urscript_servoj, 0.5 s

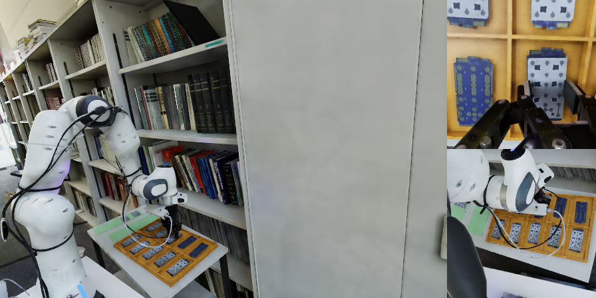R joints -3 22 -1 -143 6 161 -3, 438 -36 -5, -8 1 -100, 9 100 0, 42. Camera -245 -837 643, 81 53 -25, 52 -84 -12
servoj([-0.0464, 0.3772, -0.0195, -2.4963, 0.0998, 2.8095, -0.0578])
rq_move(132)

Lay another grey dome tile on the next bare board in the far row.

servoj([-0.0459, 0.3721, -0.0197, -2.5015, 0.0992, 2.8090, -0.0662])
rq_move(88)
